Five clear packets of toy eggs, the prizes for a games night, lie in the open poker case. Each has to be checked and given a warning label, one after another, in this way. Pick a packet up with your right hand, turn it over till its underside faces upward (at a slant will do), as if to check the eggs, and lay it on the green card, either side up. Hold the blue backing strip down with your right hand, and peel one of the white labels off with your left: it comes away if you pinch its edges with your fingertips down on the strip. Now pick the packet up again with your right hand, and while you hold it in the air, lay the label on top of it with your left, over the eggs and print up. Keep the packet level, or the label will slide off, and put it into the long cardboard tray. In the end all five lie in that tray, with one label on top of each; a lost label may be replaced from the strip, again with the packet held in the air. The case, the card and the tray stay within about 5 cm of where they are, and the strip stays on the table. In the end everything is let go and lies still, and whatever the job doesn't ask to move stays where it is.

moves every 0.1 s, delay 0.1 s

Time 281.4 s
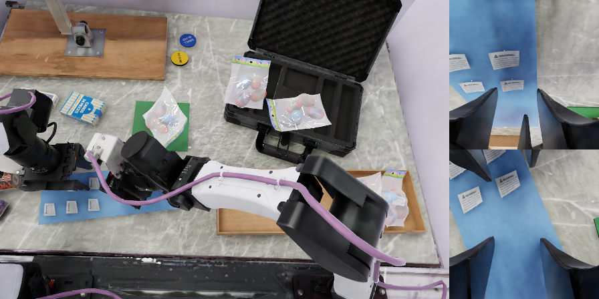C565 R454673298423561515521502598052 L435673300507600499495502600046

R497508497502497503500
R498508497502498502500
R497505498502498503500
R498507498
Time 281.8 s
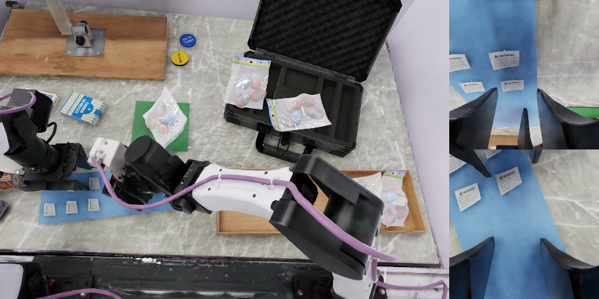C565 R454675298422560515520501598052 L435673300507600499495502600046

R499509498
R500512497
R501514497
R502514496
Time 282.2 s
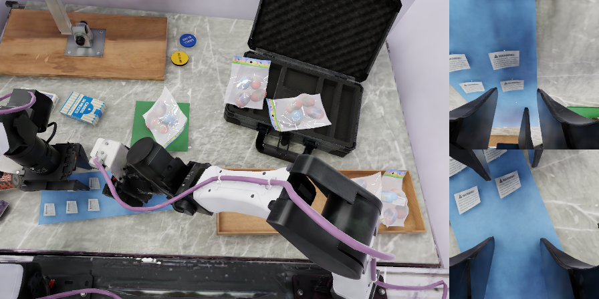C565 R453676298420557516519500598052 L435673300507600499495502600046

R503514496
R504514495499499497500
R505514495499499497500
R505514495499499496500
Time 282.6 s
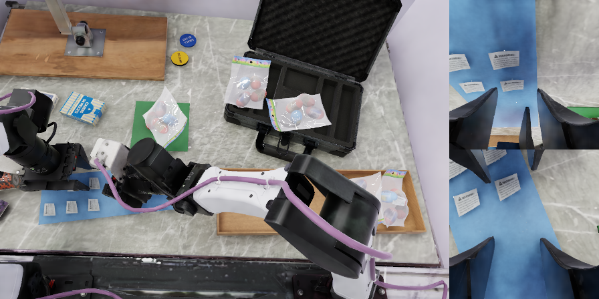C565 R453676298419556516519500598052 L435673300507600499495502600046

R505513495499499496500
R505513495498499496500
R505513496498499496500
R505513495498500496500
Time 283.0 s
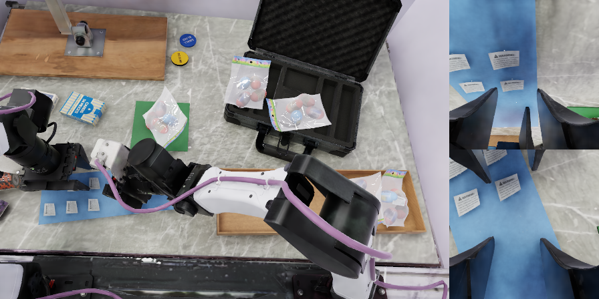C565 R453676298418556516519499598052 L435673300507600499495502600046

R505513495498500496500
R505513495498500496500
R505513495498500496500
R505513495498500496500
R505513495498500496500 L504502499
R505513495498500496500 L508505499
R505513495498500496500 L511508499
R505513495498500496500 L511509501
R505513495498500496500 L507511503501497499500
R505513495498500496500 L503512504502497500500
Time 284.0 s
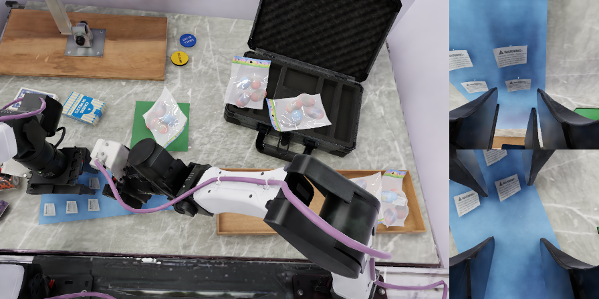C565 R453676298418555516519499598052 L438675298507600497497503600046

R505513495498500496500 L501512504502497500500
R505513495498500496500 L501511503
R505513495498500496500 L500507504
R506513495498500496500 L500507502
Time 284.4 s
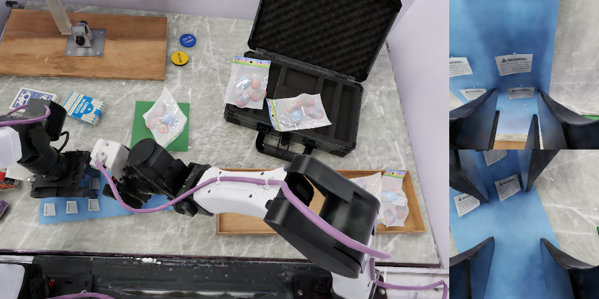C565 R453676298418555516519499598052 L439678298507600497495503600046

R506513495498500496500 L500506502
R506513495498500496500 L500506502
R506513495498500495500 L500506502501499500494
R506513495498500495500 L500506502501499500494
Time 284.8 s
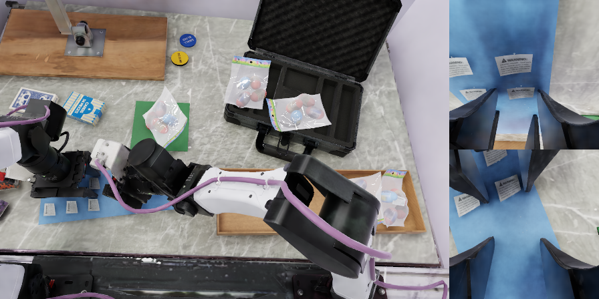C565 R453676298418555516519499598052 L439678298507600497495503600045

R506513495498500495500 L500506502501499500488
R506513495498500495500 L501506500500499499488
R506513495498500495500 L501506499499499499488
R506513495498500495500 L500506498499500500488
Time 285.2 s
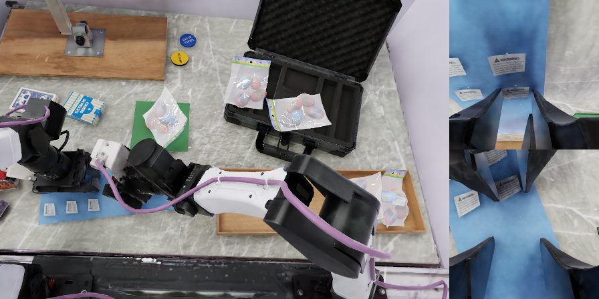C565 R453676298418555516519499598052 L439678299507600500494501600031

R506513495498500495500 L500506498499500500489
R506513495498500495500 L500506497499500500491
R506513495498500495500 L500506497499500500493
R506513495498500495500 L500506498499500500494
